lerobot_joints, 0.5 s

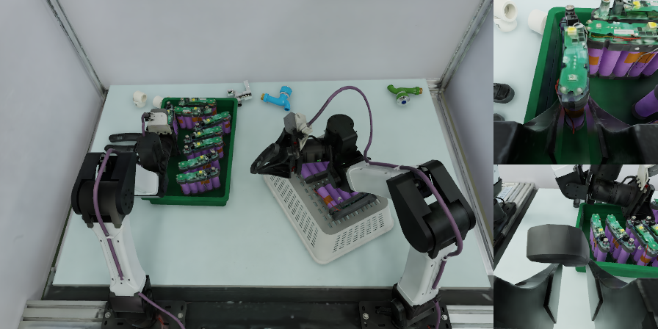R joints 25 105 55 51 -70 2, 313 18 199, -9 100 0, 100 9 -1, 26. L joints -1 118 47 57 -2 0, 510 300 63, 97 1 -23, 1 -100 1, 22. Camera -177 4 963, 54 6 -84, 2 -100 -6
{"right_j1.pos": 24.7, "right_j2.pos": 104.8, "right_j3.pos": 54.6, "right_j4.pos": 50.7, "right_j5.pos": -69.9, "right_j6.pos": 1.8, "right_grip.pos": 30, "left_j1.pos": -1.4, "left_j2.pos": 117.9, "left_j3.pos": 47.5, "left_j4.pos": 57.0, "left_j5.pos": -1.9, "left_j6.pos": -0.2, "left_grip.pos": 25}

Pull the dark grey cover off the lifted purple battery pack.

{"right_j1.pos": 24.7, "right_j2.pos": 104.8, "right_j3.pos": 54.6, "right_j4.pos": 50.7, "right_j5.pos": -69.9, "right_j6.pos": 1.8, "right_grip.pos": 0, "left_j1.pos": -1.0, "left_j2.pos": 112.0, "left_j3.pos": 43.8, "left_j4.pos": 49.5, "left_j5.pos": -1.7, "left_j6.pos": 0.1, "left_grip.pos": 42}
